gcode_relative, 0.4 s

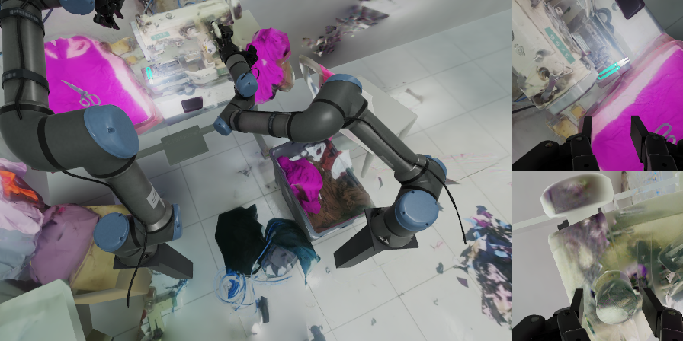R 770 122 272, 95 32 0, -8 25 -97, 54. L 652 445 439, 30 3 -95, -90 33 -27, 36. Camera -254 24 1093, 44 -1 -90, -7 -100 -2

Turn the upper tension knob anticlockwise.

T1 G91 G1 X-0.5 Y0.7 Z-0.9 A0.0 B0.0 C0.0 S14.0
T2 G91 G1 X0.0 Y0.0 Z0.0 A0.0 B0.0 C0.0 S36.2
